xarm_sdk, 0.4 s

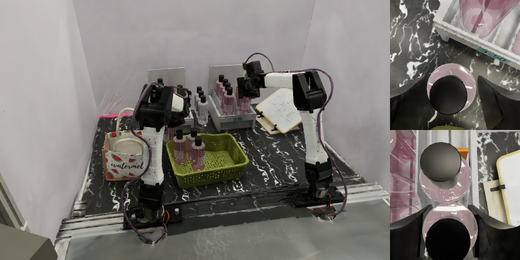R 554 -191 171, 84 -2 -55, -2 -100 0, 50. L 441 219 101, 71 39 -58, 47 -88 -2, 66. Camera -653 264 776, 83 -14 -54, -16 -99 0
right.set_servo_cartesian([553.9, -191.3, 171.3, 179.5, -56.9, -0.5])
right.set_gripper_position(478)
left.set_servo_cartesian([441.1, 219.2, 101.2, -178.0, -54.3, 26.4])
left.set_gripper_position(626)

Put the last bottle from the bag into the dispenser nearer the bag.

right.set_servo_cartesian([554.1, -191.5, 171.4, 179.4, -57.0, -0.4])
right.set_gripper_position(89)
left.set_servo_cartesian([444.9, 225.3, 93.2, -179.3, -54.4, 28.1])
left.set_gripper_position(624)
